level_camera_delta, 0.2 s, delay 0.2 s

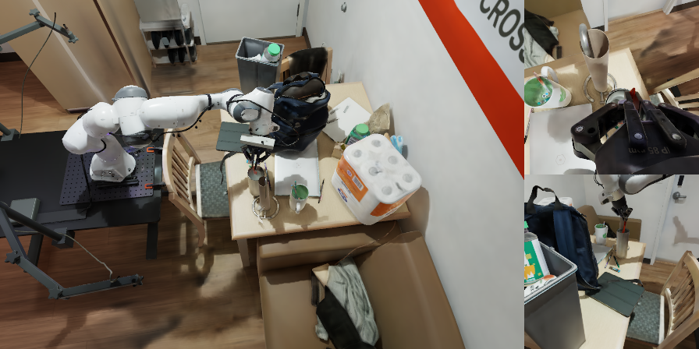R -28 1240 687, -13 85 -51, -98 -3 20, 10. Camera 1504, 0 89 46, 100 -1 0

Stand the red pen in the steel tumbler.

R504553500497498497490
